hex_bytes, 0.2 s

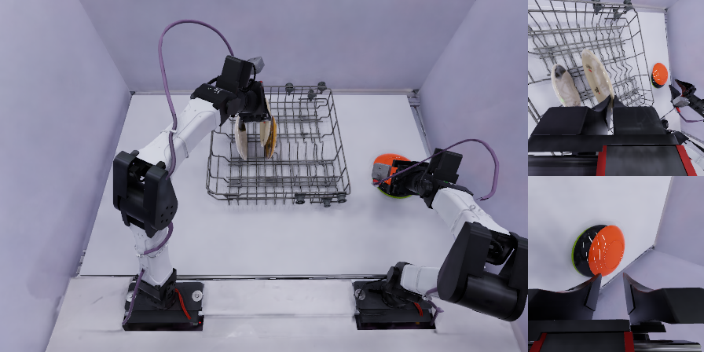R 438 761 453, -12 72 69, 10 -68 73, 46. L 13 636 569, 49 65 58, 87 -44 -25, 5. Camera 858, 1 86 50, 100 -1 0

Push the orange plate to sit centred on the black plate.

7AC8F58668937C99FEA537A97BD8427B671A79AFFF
